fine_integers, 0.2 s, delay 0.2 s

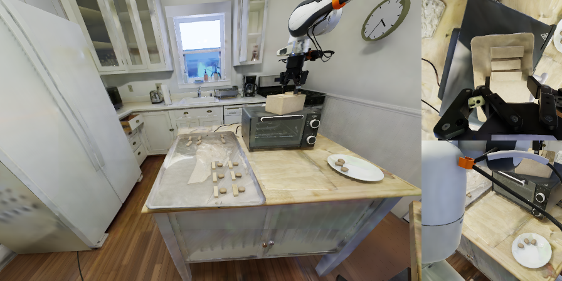R 608 -299 304, -3 1 -100, -95 32 3, 66. Camera 298 483 428, 71 -53 -47, -63 -78 -7
60817,-29859,30409,18219,-25415,-390,6607

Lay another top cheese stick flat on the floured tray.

60983,-30412,29766,18032,-25627,-93,6644
